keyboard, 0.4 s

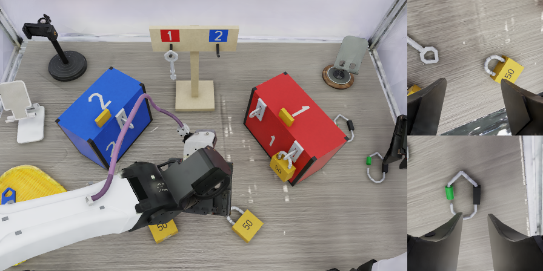R 480 663 301, 7 97 24, 95 1 -31, 32. L 22 633 195, 34 83 43, 94 -29 -19, 74. Camera 720, 2 88 48, 100 -2 0

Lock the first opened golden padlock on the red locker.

L> a31 r2 s14 k11 q10 j3
